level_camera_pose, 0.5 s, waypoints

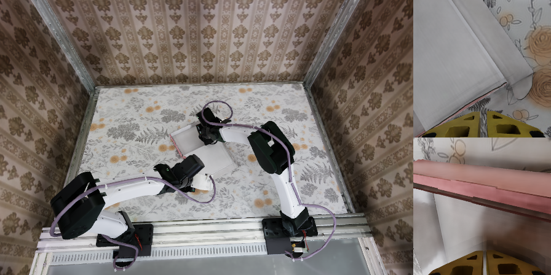R -9 921 585, -29 82 49, 38 57 -73, 0. L -41 870 343, 28 87 41, -12 45 -88, 0. Camera 935, 1 86 52, 100 -1 0
R498730396471582549538557427000 L490717336528587541488545412000

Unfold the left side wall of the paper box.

R501735392475587544542550424000 L483709341522590537530530409000
